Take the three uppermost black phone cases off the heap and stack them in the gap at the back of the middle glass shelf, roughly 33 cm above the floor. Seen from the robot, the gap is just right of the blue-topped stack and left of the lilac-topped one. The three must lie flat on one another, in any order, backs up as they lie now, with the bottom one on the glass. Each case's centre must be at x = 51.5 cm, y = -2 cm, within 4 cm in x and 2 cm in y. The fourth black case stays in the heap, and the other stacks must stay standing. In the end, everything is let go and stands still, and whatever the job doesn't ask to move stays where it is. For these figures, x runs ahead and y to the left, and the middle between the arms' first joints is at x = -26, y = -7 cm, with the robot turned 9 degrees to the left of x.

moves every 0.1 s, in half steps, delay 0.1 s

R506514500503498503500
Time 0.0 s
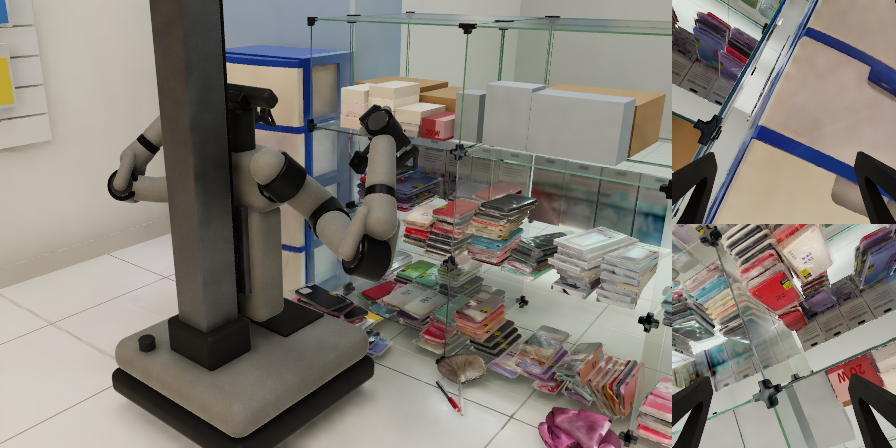C520 R542600639548565558452464580089e514626546 L447600719550564559413540530089e360627674

R511526501507494510500
R520550498509492518500
R522566496513490523500
R521564494512490521500e468546497
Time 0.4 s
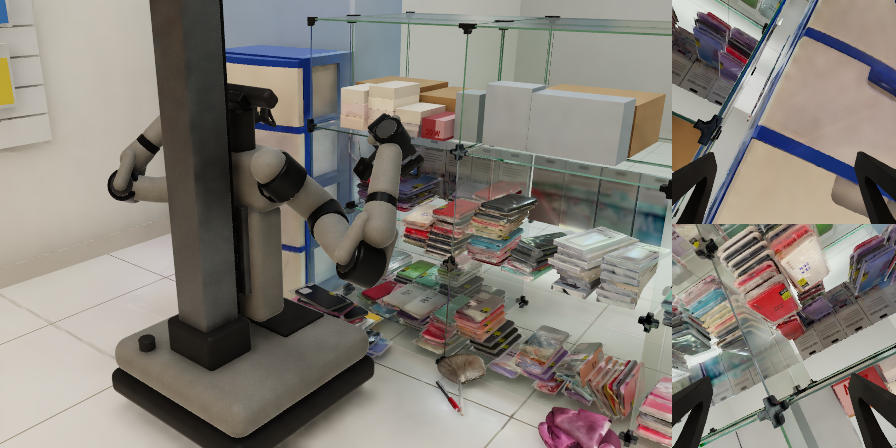C520 R544606639541566563452458577089e511629545 L447600719550564559413540530089e360627674

R517562495512492521500e473544501
R515560500512492521500
R513566501513490523500
R510572506512492526500
